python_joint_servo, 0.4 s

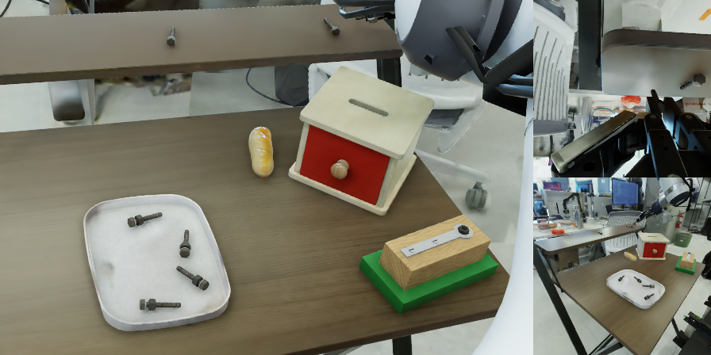R joints -16 60 2 -62 71 156 -91, 890 -199 172, 77 21 -61, -27 96 0, 12. Camera -97 213 690, 74 -22 -63, -17 -98 15
arm.servo_j([-0.276, 1.055, 0.037, -1.091, 1.236, 2.727, -1.585])
arm.gripper.move(0.012)

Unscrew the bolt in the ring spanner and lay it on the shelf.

arm.servo_j([-0.275, 1.116, 0.060, -1.027, 1.252, 2.737, -1.618])
arm.gripper.move(0.000)
